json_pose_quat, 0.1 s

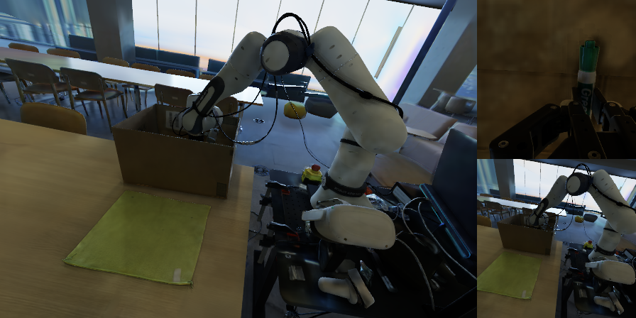R 593 -246 36, -2 0 -100, -7 100 0, 17. Camera 342 579 585, 4 -86 -50, -98 -13 14
{"arm": {"position": [0.593, -0.246, 0.036], "rotation": [0.010, 0.036, -0.999, 0.000], "gripper": 0.017}}

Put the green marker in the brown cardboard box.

{"arm": {"position": [0.599, -0.249, 0.036], "rotation": [0.004, 0.036, -0.999, 0.002], "gripper": 0.000}}
